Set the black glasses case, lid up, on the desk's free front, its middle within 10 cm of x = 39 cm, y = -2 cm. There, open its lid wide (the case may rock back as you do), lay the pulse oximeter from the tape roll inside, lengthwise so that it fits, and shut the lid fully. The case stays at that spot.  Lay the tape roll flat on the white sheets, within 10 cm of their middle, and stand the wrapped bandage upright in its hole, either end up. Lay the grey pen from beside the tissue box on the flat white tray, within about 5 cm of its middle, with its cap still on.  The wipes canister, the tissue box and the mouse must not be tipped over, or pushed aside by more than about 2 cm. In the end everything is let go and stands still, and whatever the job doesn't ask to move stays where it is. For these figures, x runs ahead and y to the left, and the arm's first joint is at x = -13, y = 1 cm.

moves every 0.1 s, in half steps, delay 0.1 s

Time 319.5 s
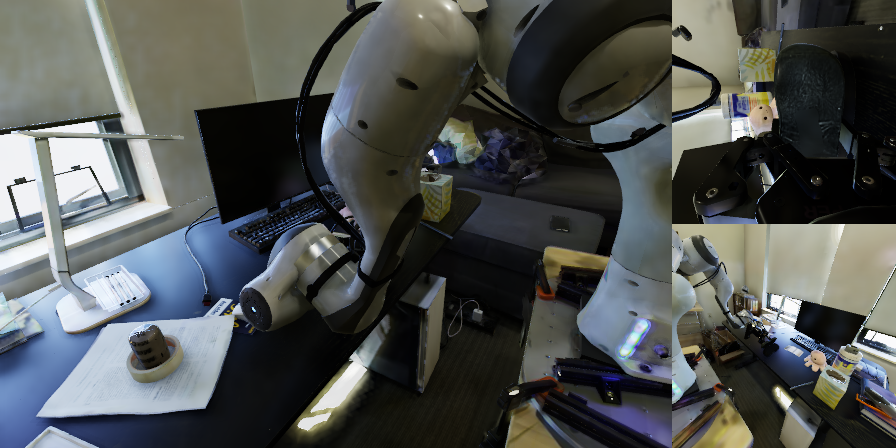C526 R507607423547529583486596474067e541494330

R502514502
R503520504498500500522
R503524504498500502515
R502524504498500502506
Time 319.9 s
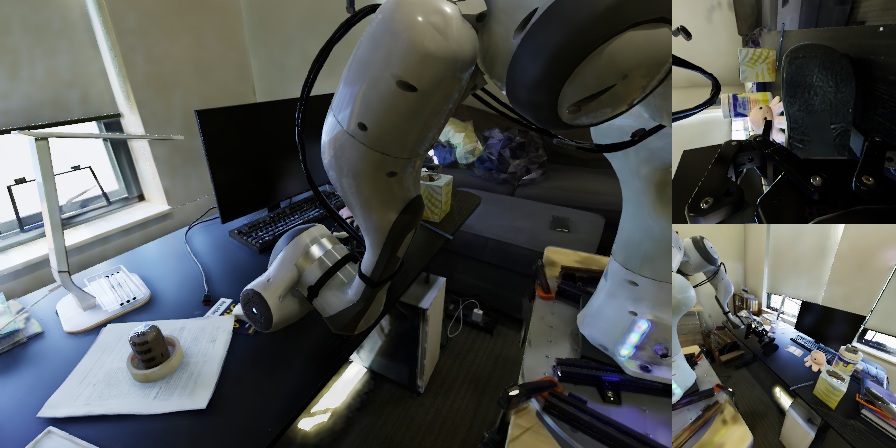C526 R507608423547529583486596475085e541495330

R498520502
R496518502
R494516499
R496516500
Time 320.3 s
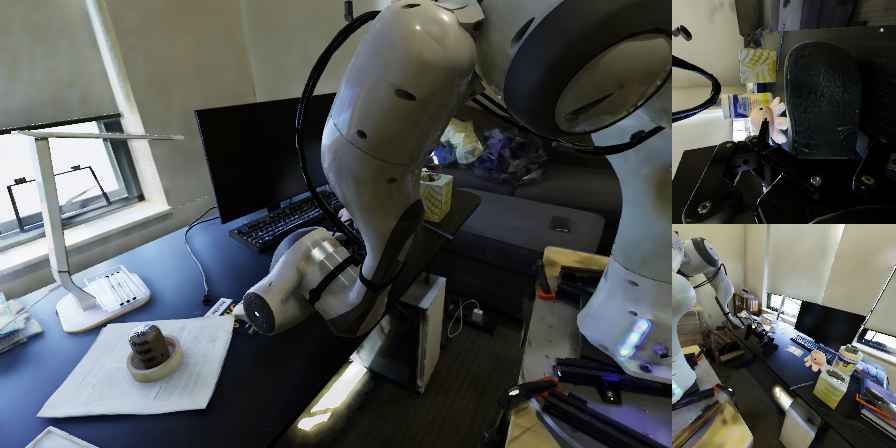C526 R508609424548528583487596475088e541496330

R496516500
R496516500
R498512500
R498508500
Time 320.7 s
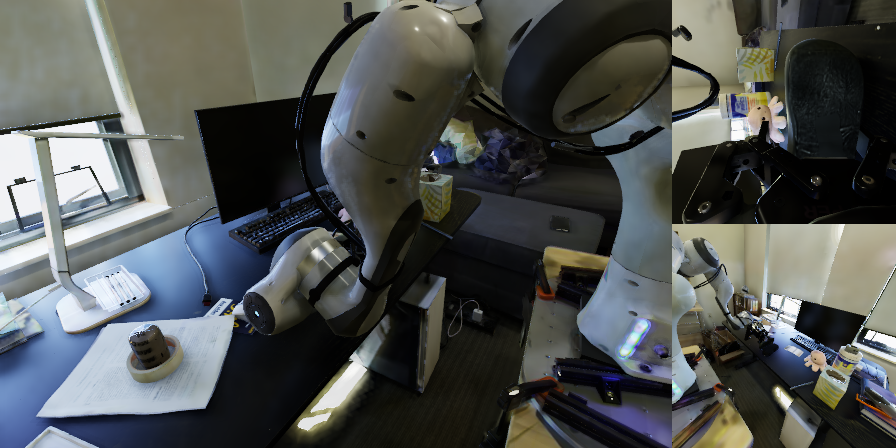C526 R507610424547529583486596474088e541496331

R500504498
hold
hold
hold
